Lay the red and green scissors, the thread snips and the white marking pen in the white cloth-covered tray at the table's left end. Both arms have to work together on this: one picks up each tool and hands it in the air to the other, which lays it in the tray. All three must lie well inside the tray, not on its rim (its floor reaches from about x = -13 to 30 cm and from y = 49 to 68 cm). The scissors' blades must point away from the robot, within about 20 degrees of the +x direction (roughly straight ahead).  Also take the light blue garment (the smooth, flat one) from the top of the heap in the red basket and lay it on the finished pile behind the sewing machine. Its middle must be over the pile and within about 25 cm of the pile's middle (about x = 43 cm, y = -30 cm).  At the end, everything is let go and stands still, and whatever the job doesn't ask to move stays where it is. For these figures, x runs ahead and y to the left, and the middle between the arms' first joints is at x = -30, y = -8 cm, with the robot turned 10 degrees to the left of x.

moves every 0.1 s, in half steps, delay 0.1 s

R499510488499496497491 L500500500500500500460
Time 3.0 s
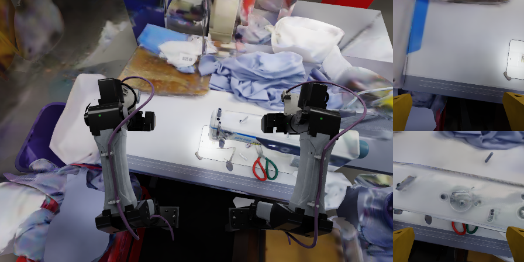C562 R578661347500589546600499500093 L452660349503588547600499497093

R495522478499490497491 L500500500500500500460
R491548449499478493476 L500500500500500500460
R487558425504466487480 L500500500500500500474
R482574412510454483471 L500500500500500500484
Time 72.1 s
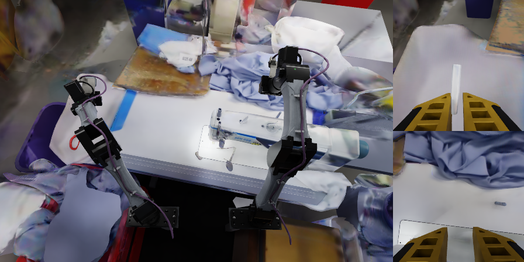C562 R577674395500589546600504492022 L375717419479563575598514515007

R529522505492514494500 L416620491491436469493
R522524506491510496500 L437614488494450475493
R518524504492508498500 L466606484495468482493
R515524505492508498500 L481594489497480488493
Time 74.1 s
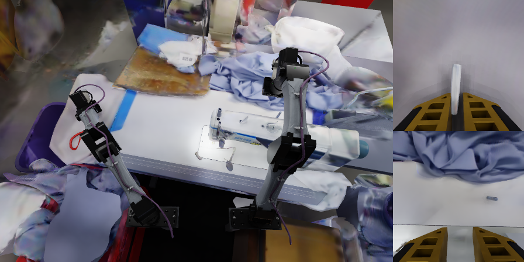C562 R582679395506591541599500485022 L361745418465571561587501549007

R500490500 L501494503
R500492500 L501494503
R500492500 L501494503
R500492500 L501494503
R498492499 L501494503
R498492499 L501494503
R498492499 L501494503
R501492498 L501494503
R501492498 L501494503
R500492500 L501494503
R498494499 L501494503
R498494499 L501494503
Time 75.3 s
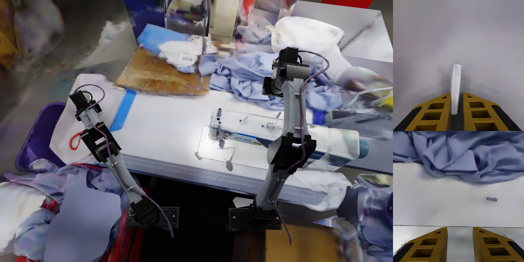C562 R582678395506591542599500485022 L361745418465571561587501549007

R500496500 L501494503
L500494500
L500494500
L500494500
L500494500502500501515
L500494500502500501515
L500496500502500501512
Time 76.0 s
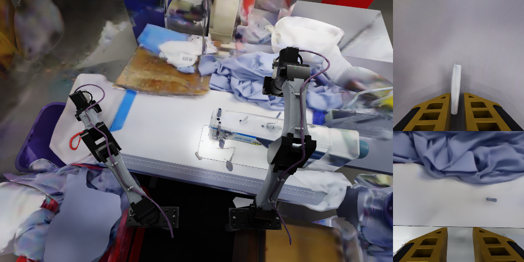C562 R582678395506590542599500485022 L361745418465571561587501549015

L500496500
L500496500
L500496500
L499486502
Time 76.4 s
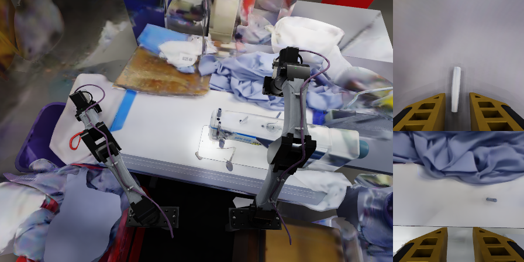C562 R582678395506590542599500485022 L361746418465571561587501549021

L500478500
L502452492498500495500
L502426483497498492500
L506408441492488474500
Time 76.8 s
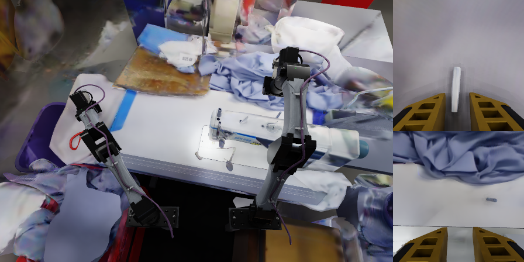C562 R582678395506590542599500485022 L361745418465572560587501549021

L505396402491478458500
L507404355489464439500
L513428324485454424500
L530458308483446414500
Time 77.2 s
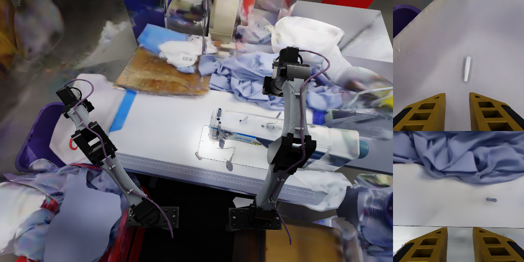C562 R582678395506590542599500485022 L360729405470578555580488559021

L548476308484442408500
L564482311485438406500
L568476317488434405500
L571474319490426404507
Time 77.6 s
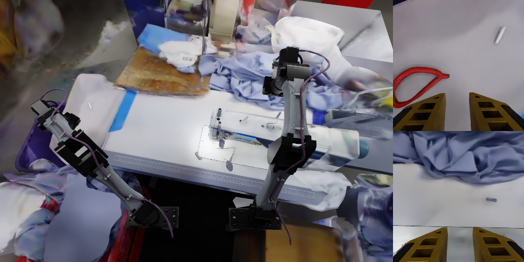C562 R582678395506590542599500485022 L360724378484588545554469579021

L576474319490420404507
L585488319490414400509
L591494324490408395506
L596504333492404392509
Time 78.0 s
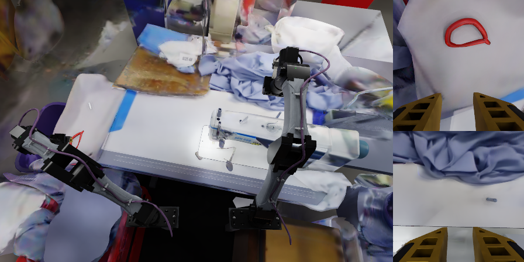C562 R582678395506590542599500485022 L365721346506592540496460592031

L600508342492402392506
L602508356493402390508
L602506367495402391506
L599502377498400393508
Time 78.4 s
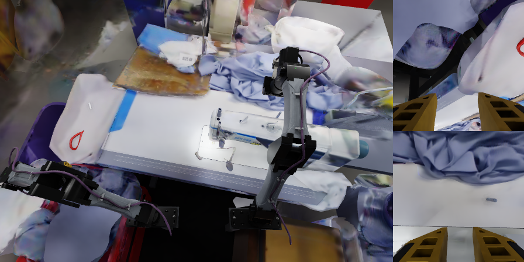C562 R582678395506590542599500485022 L373725321523587543443476579039

L600502384501400392506
L599502390504398391508
L595500395508396391506
L596502397514396392506
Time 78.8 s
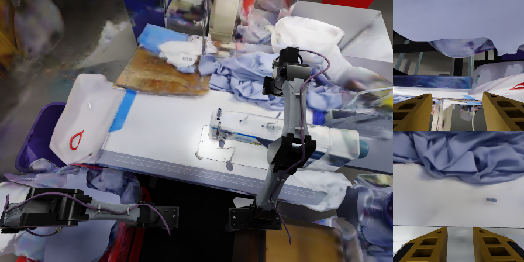C562 R582678395506590542599500485022 L384730295530574560406513531051

L596504402520394390500
L596506406529392389500
L595504413534392392500
L592502415543392396500
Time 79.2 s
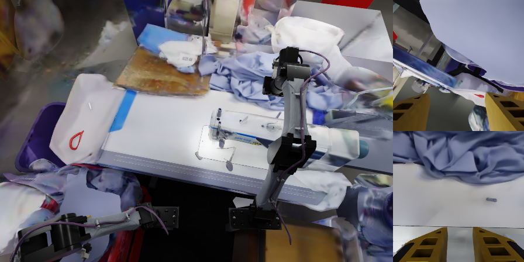C562 R582678395506590542599500485022 L394735273516562577415548479055

L587498420551392403500
L582502426561392410500
L577502433569392416500
L568510442577398428500
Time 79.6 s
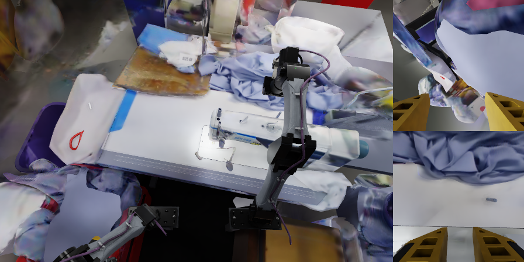C562 R582678395506590542599500485022 L406740253484549586460576449055

L556514449580402441500
L537510469573422455500
L518504480562440468500
L503494493548460479500
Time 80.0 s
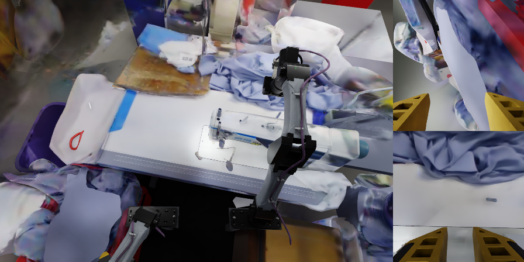C562 R582678395506590542599500485022 L417747242452536580502592460055

L496490498541472484500
L496484505536480489500
L498482508534486490500
L499480511533488491500
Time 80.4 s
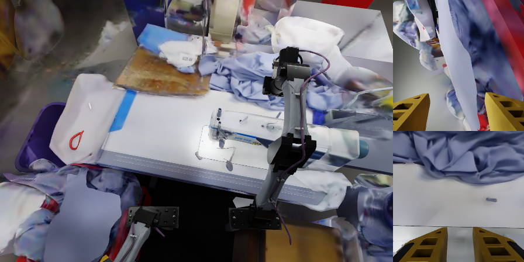C562 R582678395506590542599500485022 L417749240445533577510594466055

L498480513533490491500
L500480513532492493500
L500480513532492493500
L501476516530494492500
